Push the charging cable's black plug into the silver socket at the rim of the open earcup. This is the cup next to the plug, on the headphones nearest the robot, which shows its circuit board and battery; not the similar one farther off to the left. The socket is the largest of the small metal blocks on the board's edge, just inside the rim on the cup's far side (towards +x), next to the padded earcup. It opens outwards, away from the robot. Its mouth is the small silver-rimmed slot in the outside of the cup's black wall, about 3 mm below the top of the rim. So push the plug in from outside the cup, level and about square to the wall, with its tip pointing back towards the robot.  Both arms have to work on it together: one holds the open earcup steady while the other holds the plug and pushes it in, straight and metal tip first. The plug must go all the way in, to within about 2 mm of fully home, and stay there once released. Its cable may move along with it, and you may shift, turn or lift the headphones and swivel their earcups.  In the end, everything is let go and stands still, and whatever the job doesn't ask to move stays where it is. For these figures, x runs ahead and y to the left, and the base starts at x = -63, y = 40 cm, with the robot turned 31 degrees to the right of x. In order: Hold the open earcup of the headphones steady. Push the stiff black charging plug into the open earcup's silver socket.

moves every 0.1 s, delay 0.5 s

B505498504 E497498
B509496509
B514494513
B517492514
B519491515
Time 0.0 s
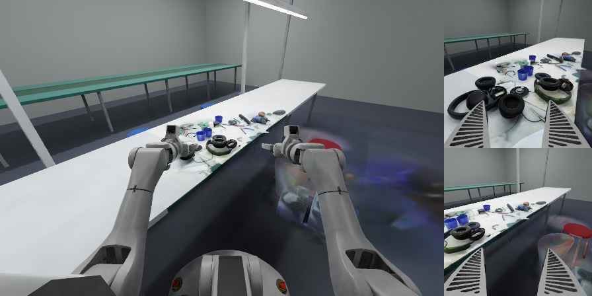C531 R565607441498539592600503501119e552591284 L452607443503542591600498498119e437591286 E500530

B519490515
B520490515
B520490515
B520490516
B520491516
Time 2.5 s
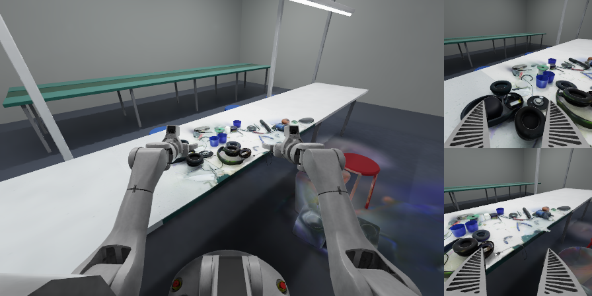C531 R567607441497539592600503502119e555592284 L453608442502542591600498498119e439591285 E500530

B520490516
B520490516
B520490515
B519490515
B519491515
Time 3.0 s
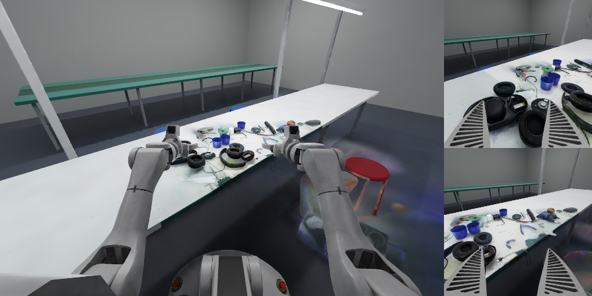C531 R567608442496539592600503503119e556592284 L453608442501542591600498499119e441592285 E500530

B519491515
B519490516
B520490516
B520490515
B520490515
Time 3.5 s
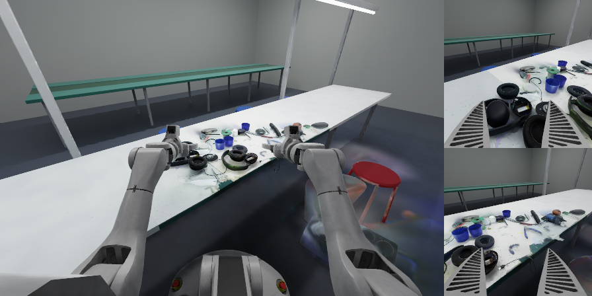C531 R568611440496539592600503503119e557595282 L454611440502542591600498499119e442595283 E500530

B520490515
B519490515
B519490516
B519490516
B519490516
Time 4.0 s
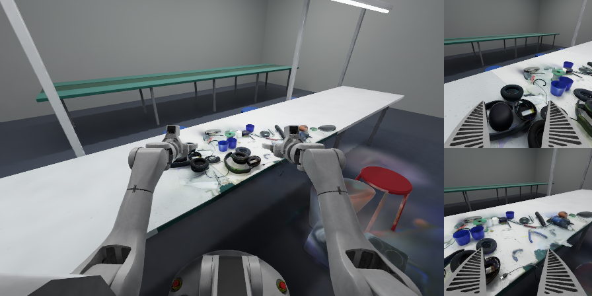C530 R568606441498539592600503502119e555590284 L455606443503542591600498498119e440590286 E500530

B519490515
B519490515
B519490515
B519490515
B520490516
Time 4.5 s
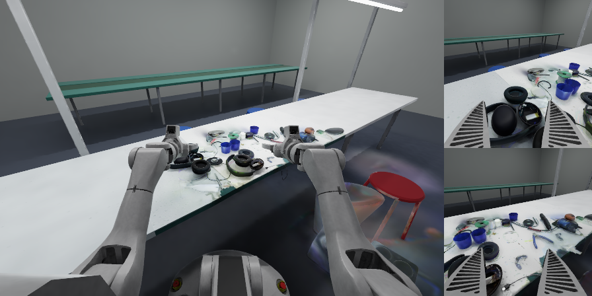C531 R561605439497539592600503502119e549589282 L448605441503542591600498498119e434589284 E500530

B520490516
B520490516
B519490516
B519490515
B519490515
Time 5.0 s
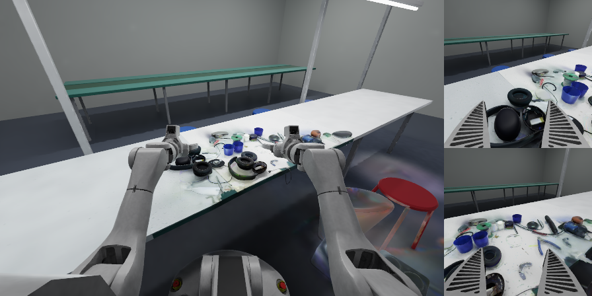C531 R567611438497539592600503502119e554595281 L453611439502542591600498498119e439595282 E500530

B519490515
B519490515
B519490515
B519490516
B519490516
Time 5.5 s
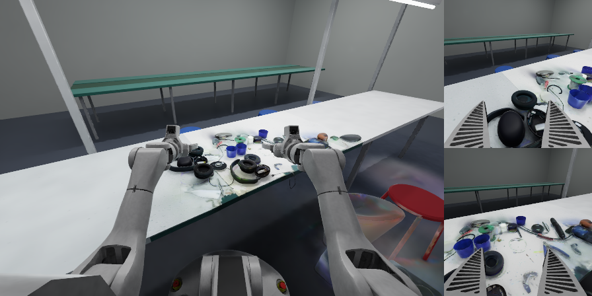C531 R566604439496539592600503503119e556589281 L453604439501542591600498499119e441588281 E500530

B519490516
B519490515
B519490515
B520490515
B520490516
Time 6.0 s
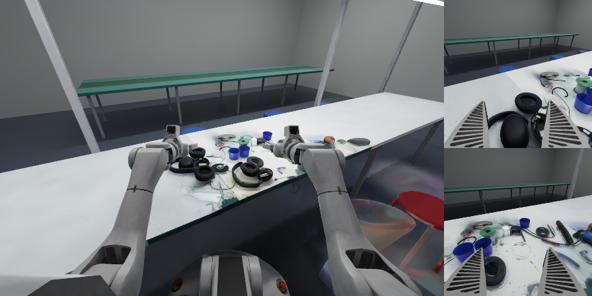C530 R563609443498539592600503501119e550593285 L450609445503542591600498498119e435593288 E500530

B520490516
B520491516
B520491515
B520491515
B520492515
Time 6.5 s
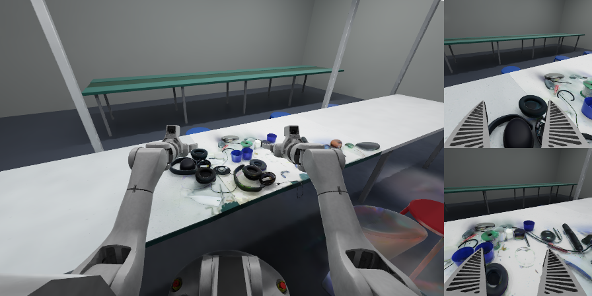C531 R567608440496539592600503503119e557592283 L454608441501542591600498499119e442592283 E500530

B520492515
B520492515
B520492516
B520492516
B520492516
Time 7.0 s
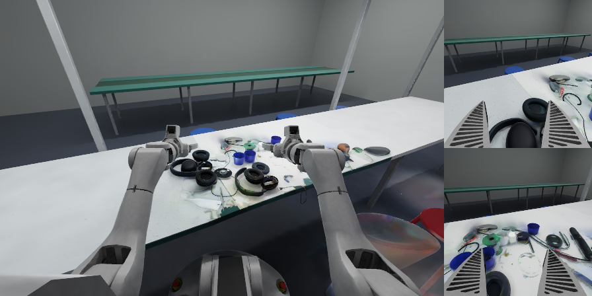C530 R563606439497539592600503502119e551590282 L450606440502542591600498498119e436589283 E500530

B520492516
B520492515
B521492515
B521492515
B521492515
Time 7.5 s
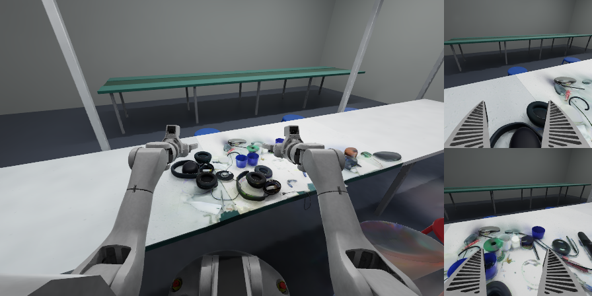C531 R566608442498539592600503501119e553592284 L452608444503542591600498498119e438592287 E500530

B521492515
B520492515
B520492516
B520492516
B520492516
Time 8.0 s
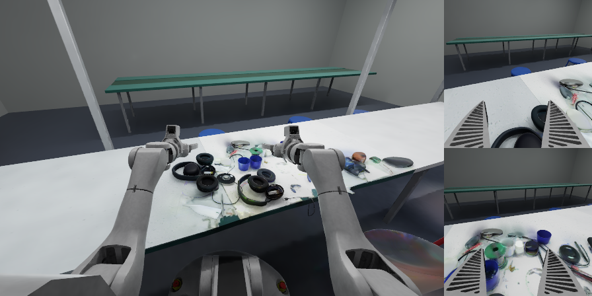C531 R567610439498539592600503501119e554594282 L454610441503542591600498498119e439594284 E500530

B520492516
B521492515
B521492515
B521492515
B521492515
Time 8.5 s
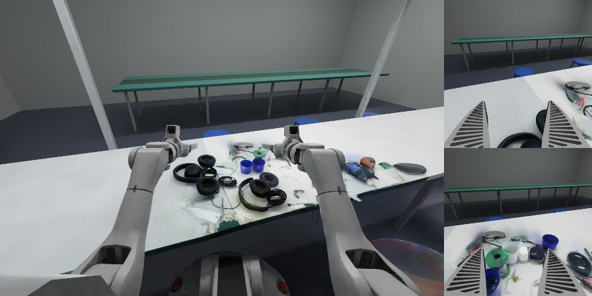C531 R569608439497539592600503502119e557592282 L456608441502542591600498498119e442592283 E500530

B520492516
B520492516
B520492516
B520491515
B520491515
